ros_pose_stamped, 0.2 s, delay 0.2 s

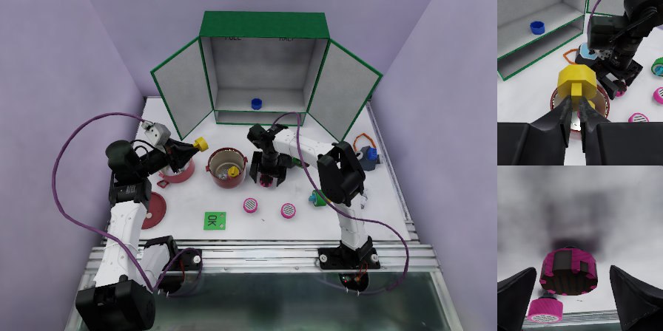R 286 -33 28, 0 0 -100, -18 -98 0, 81. L 282 206 271, 63 -78 -6, -77 -63 8, 9. Camera -107 37 850, 49 0 -87, -1 -100 0
right_pose: {position: {x: 0.2860, y: -0.0326, z: 0.0283}, orientation: {x: 0.996, y: -0.091, z: -0.001, w: 0.001}}
right_gripper: {position: 0.0805}
left_pose: {position: {x: 0.2821, y: 0.2056, z: 0.2713}, orientation: {x: 0.667, y: -0.287, z: 0.608, w: 0.320}}
left_gripper: {position: 0.0094}

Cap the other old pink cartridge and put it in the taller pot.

right_pose: {position: {x: 0.2854, y: -0.0314, z: 0.0286}, orientation: {x: 0.996, y: -0.086, z: -0.001, w: -0.002}}
right_gripper: {position: 0.0404}
left_pose: {position: {x: 0.2821, y: 0.2056, z: 0.2712}, orientation: {x: 0.667, y: -0.287, z: 0.608, w: 0.320}}
left_gripper: {position: 0.0000}
